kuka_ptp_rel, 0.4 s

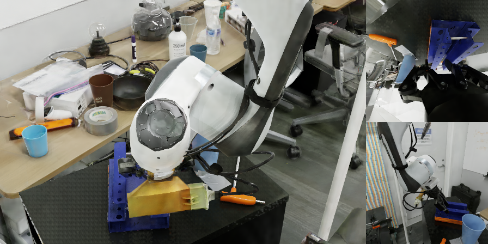R joints -10 20 16 -138 -103 147 138, 529 10 91, 47 -40 -79, 64 77 -1, 58. Camera 1 507 727, 55 -60 -58, -74 -67 0

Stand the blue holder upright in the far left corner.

PTP_REL {A1 -0.15, A2 1.58, A3 -0.28, A4 1.14, A5 -1.19, A6 -0.31, A7 0.57}
GRIP(53.8)
